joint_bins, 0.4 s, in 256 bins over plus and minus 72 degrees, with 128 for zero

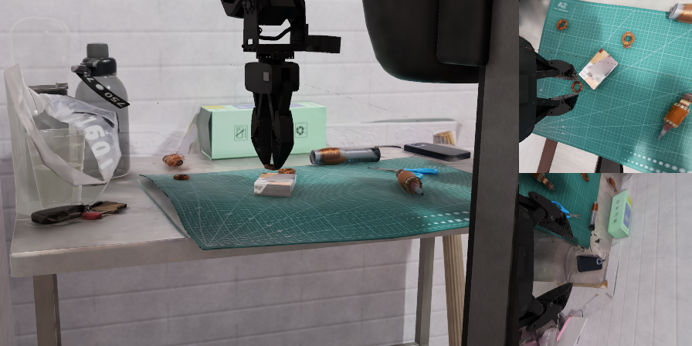R joints 20 -7 -29 -154 18 71 59, 369 -343 179, 78 20 -59, 24 -97 0, 92. L joints -82 53 -98 -129 111 80 37, 243 189 68, -1 -1 -100, -96 -29 1, 28. Camera -821 527 292, 94 -28 -22, -28 -96 0

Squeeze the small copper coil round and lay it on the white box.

128 128 128 128 128 128 128 255 126 111 126 142 109 129 107 66
